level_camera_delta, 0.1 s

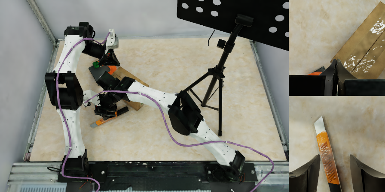R -220 901 414, -67 72 -18, -26 0 97, 52. L -148 788 610, 85 53 1, 2 0 -100, 0. Camera 950, -3 87 48, 100 3 0

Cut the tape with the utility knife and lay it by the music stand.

R497498489498495501499 L499502500500500501501
